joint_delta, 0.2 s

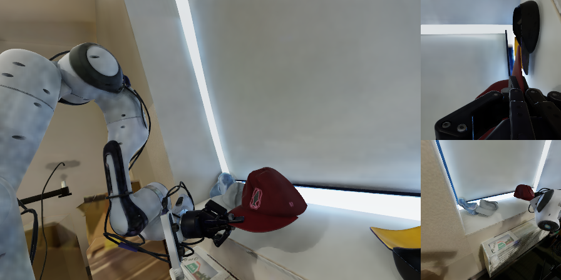R joints 1 27 7 -148 -99 89 83, 415 -202 120, 28 -96 0, 0 0 -100, 4. Camera 43 -472 340, 78 62 2, 61 -76 -25

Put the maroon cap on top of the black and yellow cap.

R489509491515500504495496
